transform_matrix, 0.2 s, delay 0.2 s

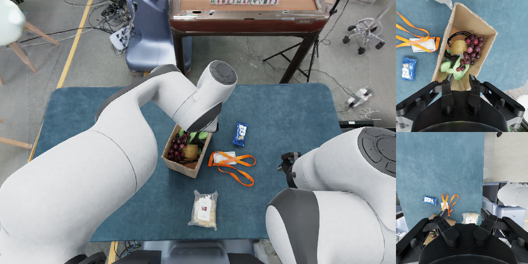R 333 -249 320, 1 -1 -100, -100 -2 -1, 85. L 576 7 193, 7 23 -97, -3 97 23, 43. Camera 250 -20 880, 39 1 -92, 3 -100 0
right matrix: 0.021 -1.000 0.008 0.333 -1.000 -0.021 -0.008 -0.249 0.008 -0.008 -1.000 0.320; gripper: 0.085
left matrix: -0.997 -0.030 0.072 0.576 -0.013 0.973 0.230 0.007 -0.077 0.228 -0.970 0.193; gripper: 0.043

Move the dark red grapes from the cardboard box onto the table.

left matrix: -0.997 -0.032 0.073 0.583 -0.015 0.974 0.227 0.018 -0.079 0.225 -0.971 0.142
